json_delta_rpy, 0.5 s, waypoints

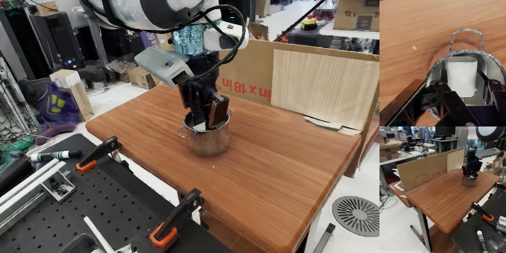R 488 -25 50, -3 -1 -100, 20 98 -1, 39. Camera 174 -361 358, 53 65 -55, 72 -68 -12

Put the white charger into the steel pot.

{"arm": {"position": {"x": 4.2, "y": 1.6, "z": -2.3}, "rotation": {"roll": 0.2, "pitch": -1.2, "yaw": 0.1}, "grip": 0.86}}
